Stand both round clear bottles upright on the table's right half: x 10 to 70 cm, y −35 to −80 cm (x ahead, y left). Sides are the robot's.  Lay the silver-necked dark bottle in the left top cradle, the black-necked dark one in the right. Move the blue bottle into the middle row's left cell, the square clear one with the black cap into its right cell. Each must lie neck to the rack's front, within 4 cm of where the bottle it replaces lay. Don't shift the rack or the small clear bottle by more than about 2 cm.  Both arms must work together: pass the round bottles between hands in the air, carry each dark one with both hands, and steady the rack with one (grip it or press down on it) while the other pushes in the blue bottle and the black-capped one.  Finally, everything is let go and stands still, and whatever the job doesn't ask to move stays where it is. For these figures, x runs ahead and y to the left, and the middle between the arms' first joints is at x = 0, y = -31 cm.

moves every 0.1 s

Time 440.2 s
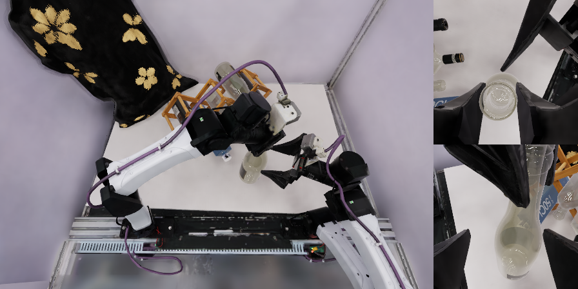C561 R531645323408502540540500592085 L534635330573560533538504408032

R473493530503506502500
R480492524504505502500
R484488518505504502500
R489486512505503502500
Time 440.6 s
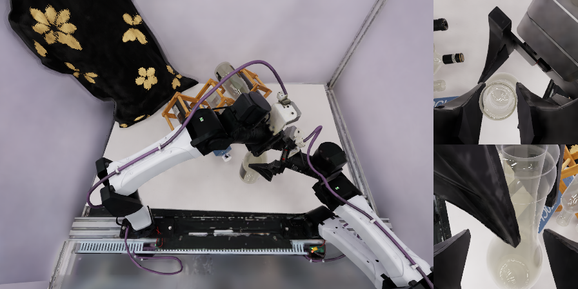C561 R523648329409506541541503591085 L534635330573560533538504408032

R492485507505502502500
R495484505506502503500
R498485503505502503500
R499486502505501503460
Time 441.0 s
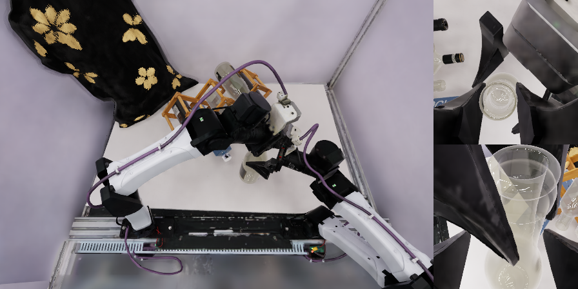C561 R522648331409505541541502591080 L534635330573560533538504408032

R500487501505501502460
R500488501504501502460
R498487497504499502460 L500499503
R498487497504499502460 L500499503
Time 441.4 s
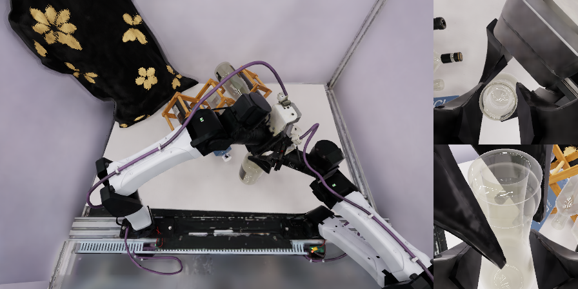C561 R522648332410505544544502590052 L534635330573560532538504408032

R498488497504499502460 L500499503
R498489498504499502490 L500499503
R498490498503499502490 L500499502
R498491498503499502490 L501499501500499499529
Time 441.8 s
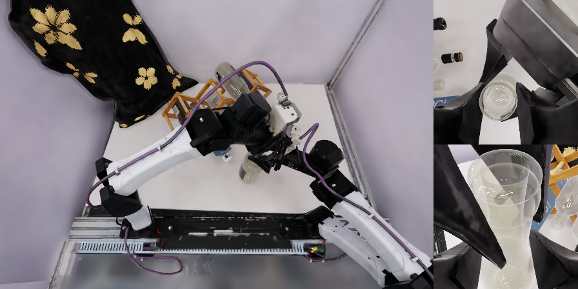C561 R522647332410505544544501590052 L534635330573560532538504407032

R498491498503499502490 L501500501500499499529
R498492499502499502490 L501500501500499499528
R500488501504499503490 L497512498497500504500
R501485502506500503490 L497525498495500508500
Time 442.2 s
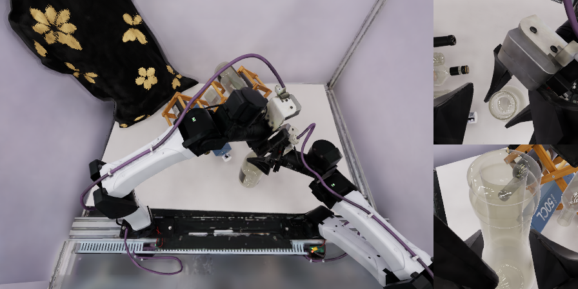C561 R521649331410508542543504590052 L535628331578551536538506408060

R501484502507500503490 L498529497494500509500
R501485502507500503490 L498528497494500509500
R501485502506500503490 L485522492495500511500
R501487502506501502490 L471513489496500512500
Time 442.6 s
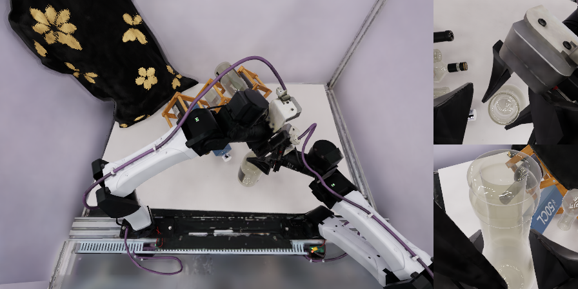C561 R521648331409505541541503591052 L534631330576555535538506408060

R512489515505504502490 L459498491504499512500
R523490529505507502490 L452484495513499511500
R537492548505514501490 L459481504522499510500
R543495559504517501490 L469485511527500510500
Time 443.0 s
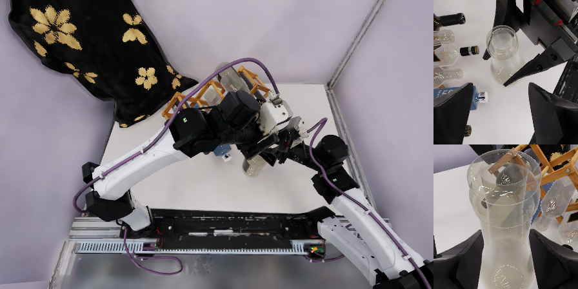C561 R529645340413502550550500587052 L525629330570559541539517410060

R545498562503518500490 L482501516529500513500
R547500562502518500490 L493512522529500515500
R548500562502519500490 L498515525529500515500
R549499562502519500490 L499509525530500513500
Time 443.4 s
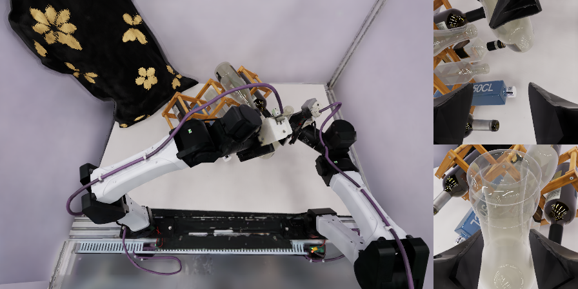C561 R544647361426502567567500574052 L522636335561558554533542416060

R549499562502520500490 L500505525531500512500
R551500563501521499490 L500502524531500511500
R552501563501522499490 L499499524531500510500
R555502564500523499490 L498497524531499510500
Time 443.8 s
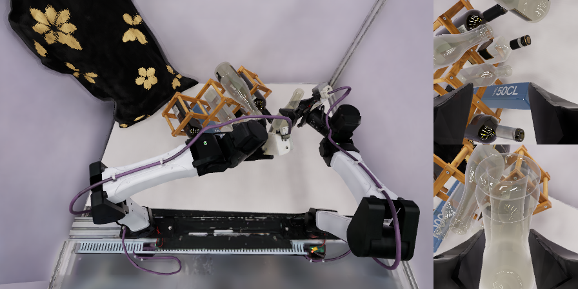C561 R558648380438502578578501562050 L523643342554552566524566428060

R558503565500525500460 L498496523531499510500
R559502565501525499460 L499494522532500509500
R559502563501525499460 L499494522532500509500
R559503562500525500490 L499495521531499510500
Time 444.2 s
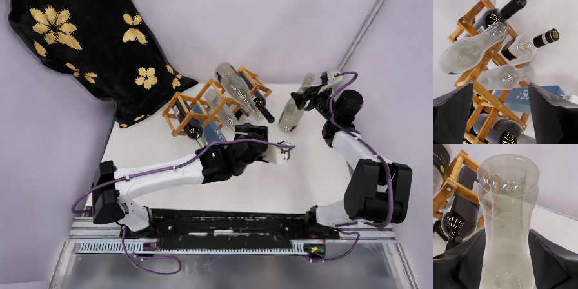C561 R573650400455503589589501545049 L523649348549541577513584447060

R559504561499525500490 L500493521531499510500
R560504561499526500490 L501495521531499510500
R560504560499526500490 L502502522531499511500
R561504559498526500490 L501506523530498512500
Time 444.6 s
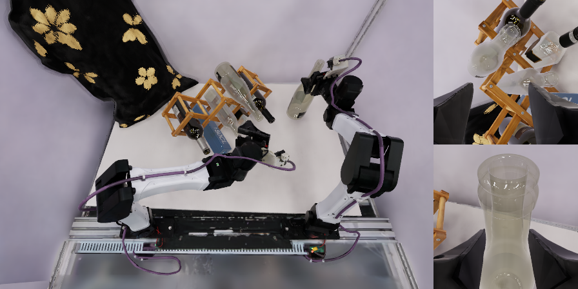C561 R587651418472503596596500528049 L524651352548527584504594467060

R560504557499525500490 L502508525529498513500
R559504555499524500490 L501508530528498512500
R546516541498519500490 L502512536522497511500
R534527528497514500490 L503516539515497510500
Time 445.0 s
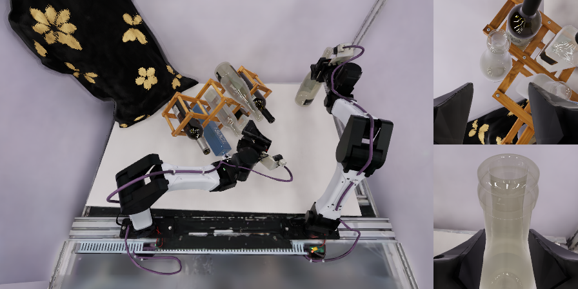C561 R602652438490501600600499510049 L527660360545514588489599490060

R520525511497509501490 L503506527509498506500
R511515504498506501490 L503494515506500502500
R508498500500505500490 L505482505505502498500
R507492498501505500490 L506478502505502496500
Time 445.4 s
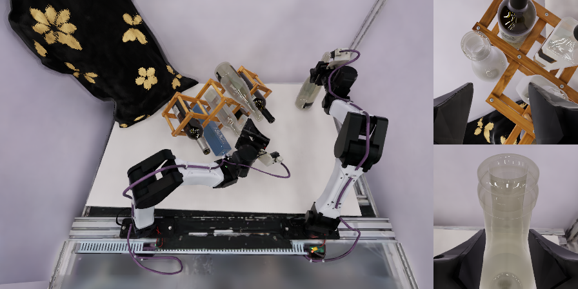C561 R605661441495505600600500505049 L526665366541513590482598494060

R506491498501504500490 L505483501504502497500
R506492498501504500490 L504485501503502498500
R505492498501503500490 L503487501502502498500
R504492498 L502491500
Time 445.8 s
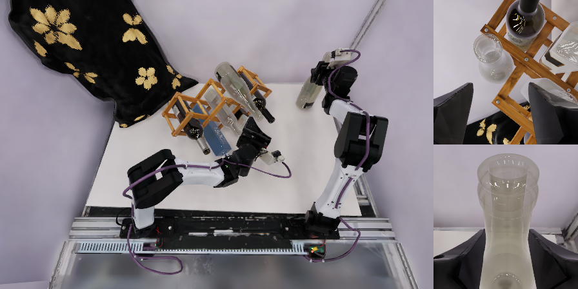C561 R606661441497505600600500503049 L527663366543510590484599497060

R502492498 L500494500
R501492498 L499495500
R500493498 L498495501
R500493498 L498495501
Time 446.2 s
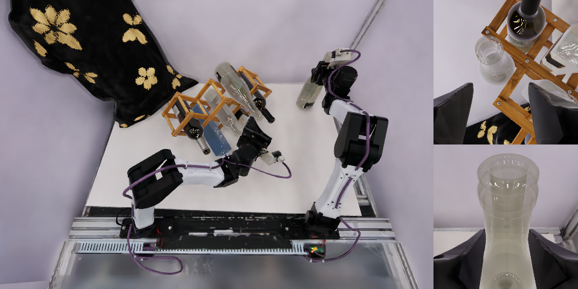C561 R607661441498505600600500502049 L527663366543510590484599497060

R499493498 L498495501
R500493498 L498496501
R499493499 L499497500
R500493499
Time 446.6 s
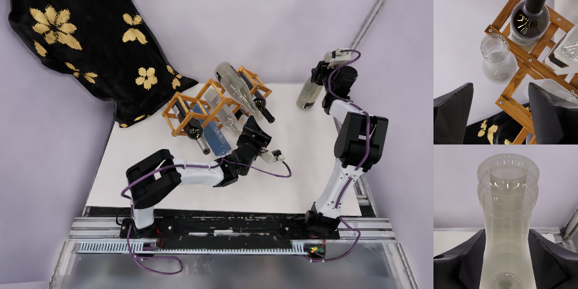C561 R607661441498505600600500502049 L527661366543509590485599497060

R500494499
R499493499
R499494499
R499496500
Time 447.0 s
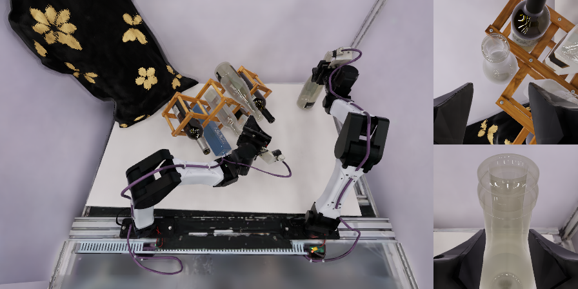C561 R607659441499505600600500501049 L527661366543509590485599497060

R499498500
hold
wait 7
R500507501 L507503512
R500512501 L515505523499502502500
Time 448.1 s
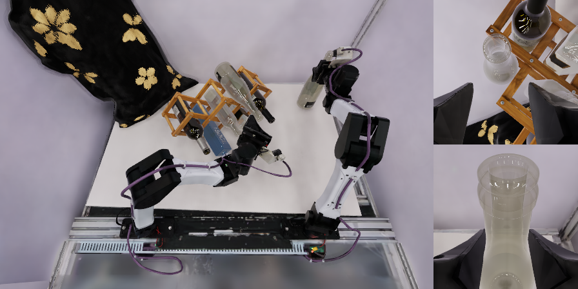C561 R607659440499504600600500501049 L527661367543509590485599498060

R500512501 L520506536
R500512501 L522516543498501504500
R500513501 L519525536497501506500
R500514500 L516526526497501506500
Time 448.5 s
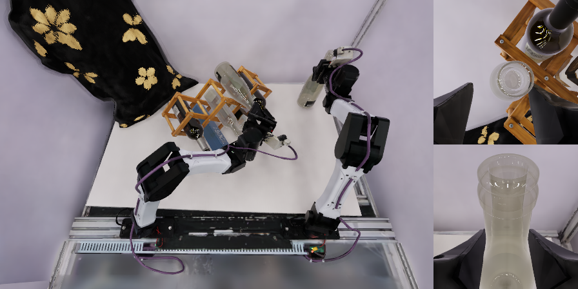C561 R607658441499503600600499501049 L532658379542507591488599498060

R500515500499500500537 L512520516498502505500
R500516500498500500537 L509515511499501503500
R499517491498500500535 L506516508499501503500
R498534482490500502500 L505515506499501503500
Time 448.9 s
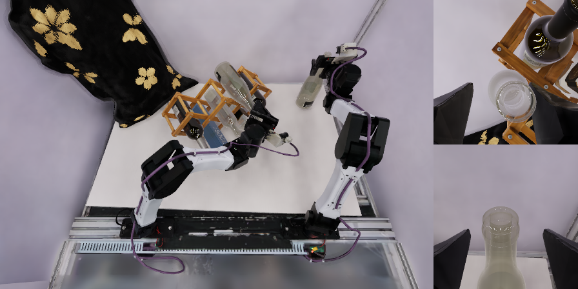C561 R607648440499488599600496501085 L534658382543507590488599498060

R497547467484499504500 L503516505499501503460
R498549458483499504500 L503516504499501503460
R494549451482497504500 L503514504499501503460
R490548449482495504500 L503508503500501502468
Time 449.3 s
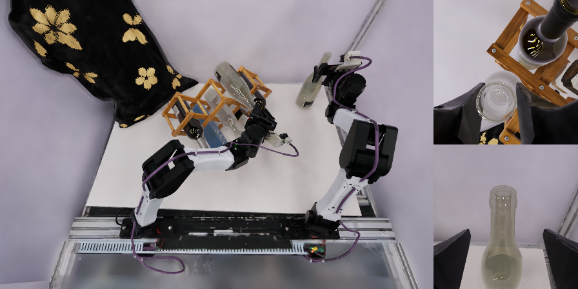C561 R607647428498486599600495501085 L534660382542509590485599497033

R480548451481492504500 L502502502495501503468
R473548453480490505500 L501496502490500504468
R466548457479487505500 L498472501487500502490
R462548460478486505500 L495451500485499498490
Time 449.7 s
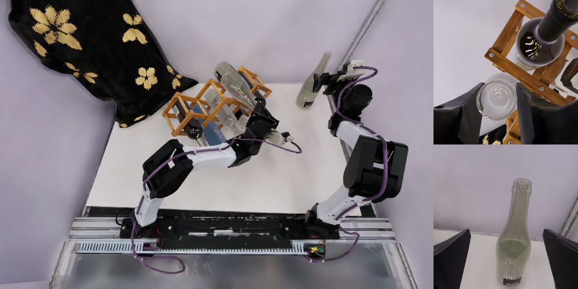C561 R601643415491485599599493508085 L536660383542515590481598492033

R460549462477485505500 L496431487487498494490
R459554462475485505500 L498416474490497491490
R458558462473484506500 L507417454495496490490
R456560463472484506500 L514418436500496490490
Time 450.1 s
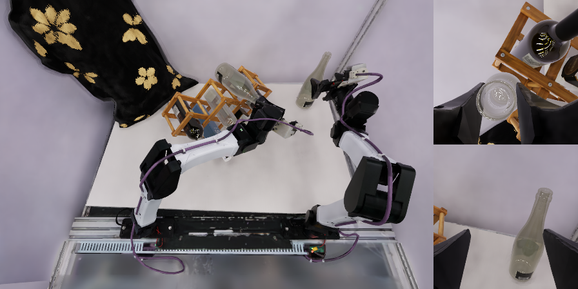C561 R591635400478483596597489521085 L539650380541531586484595473033

R453561464472483506500 L518422422503496491490
R453562464471483506500 L516426418503496491490
R454562463471483506500 L505432422501493490490
R455562463470483506500 L493439429498489489490
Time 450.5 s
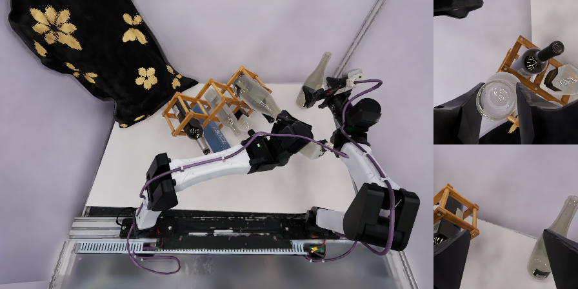C561 R579631388464483592593486534085 L553639354549534580490594467033

R456562461470483505500 L481454431493487488490
R457563460470482505500 L475467431489486489490
R459565458469481505500 L469478437486486489490
R461567457469481504500 L466482445485487489490
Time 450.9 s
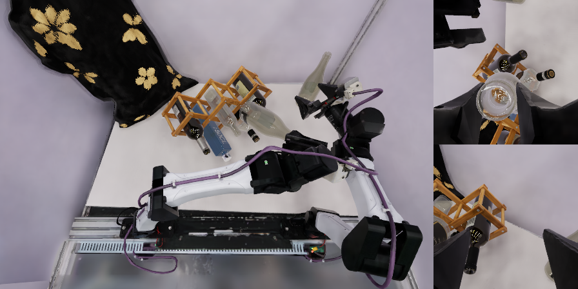C561 R568627375450483585586483548085 L554634330554543573503585448033

R464568456468480504500 L465483462485488489490
R466568454468479504500 L466482475485489488490
R470569452467478504500 L469478487485491487490
R473569451467478504500 L472474492484493485490
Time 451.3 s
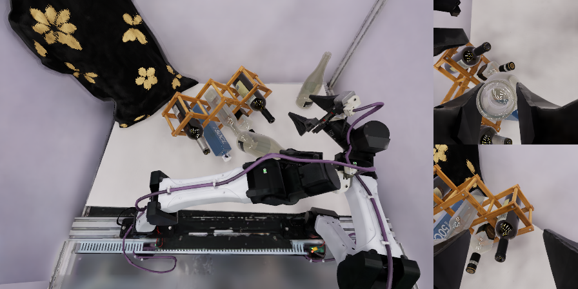C561 R558627359435486574575479562085 L551639319554555564513570429033

R477569449467479504500 L472470499484494483490
R481567449467479505500 L471465504483495481490
R483565449466479505500 L468459511483495479490
R484562449466479506500 L467458515484495479490
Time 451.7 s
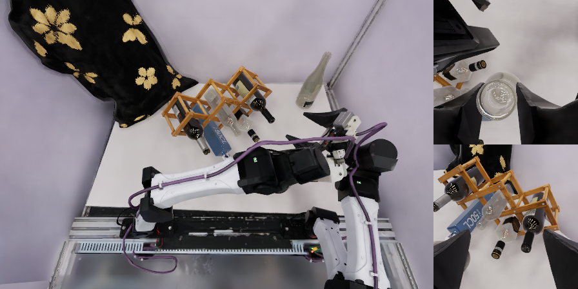C561 R553629341422490562562474574085 L548641318558563551522548415033

R484559450466479507500 L470462516483496479490
R485558451465480509500 L476467516483497479490
R486553458466483509500 L482470515481498478490
R487547463467487510500 L486469514481498476490
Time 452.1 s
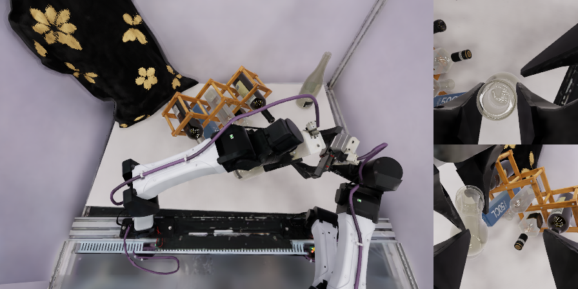C561 R549633327414496551550471582085 L540641323561568541529529409033

R483541476468489511500 L486468517484497476490
R480537487470491511500 L484466521487495477490
R485536498470494511500 L489462514493496479490
R493537506468498511500 L496459507499497481490
